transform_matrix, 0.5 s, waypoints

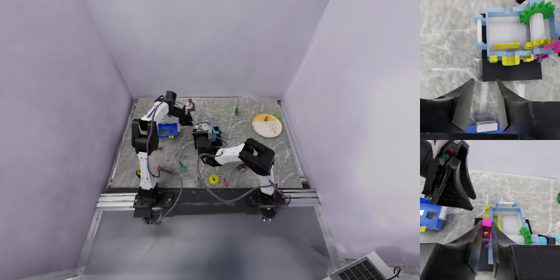R 361 56 161, 99 13 -3, 13 -99 3, 14. L 454 110 115, 7 -82 -57, -100 -9 0, 36. Camera -196 22 937, 53 -3 -85, -2 -100 2
right matrix: 0.025 0.131 0.991 0.361 0.035 -0.991 0.130 0.056 0.999 0.032 -0.030 0.161; gripper: 0.014
left matrix: 0.056 -0.996 0.074 0.454 -0.570 -0.093 -0.816 0.110 0.819 0.004 -0.573 0.115; gripper: 0.036

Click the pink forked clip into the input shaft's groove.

right matrix: -0.005 0.139 0.990 0.357 -0.008 -0.990 0.139 0.060 1.000 -0.007 0.006 0.156; gripper: 0.000
left matrix: 0.054 -0.996 0.075 0.454 -0.570 -0.093 -0.816 0.110 0.820 0.001 -0.573 0.115
